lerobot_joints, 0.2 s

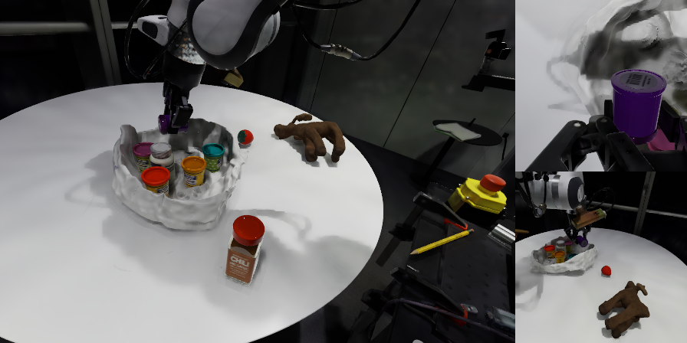R joints 4 45 9 -94 -14 156 -46, 740 168 91, 29 7 -95, -88 40 -24, 42. Camera 278 477 366, 45 -68 -58, -77 -63 14
{"j1.pos": 4.0, "j2.pos": 44.8, "j3.pos": 9.3, "j4.pos": -93.7, "j5.pos": -14.2, "j6.pos": 156.3, "j7.pos": -45.9, "grip.pos": 51}

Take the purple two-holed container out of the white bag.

{"j1.pos": -4.2, "j2.pos": 34.6, "j3.pos": 17.0, "j4.pos": -102.6, "j5.pos": -11.6, "j6.pos": 149.4, "j7.pos": -58.7, "grip.pos": 3}
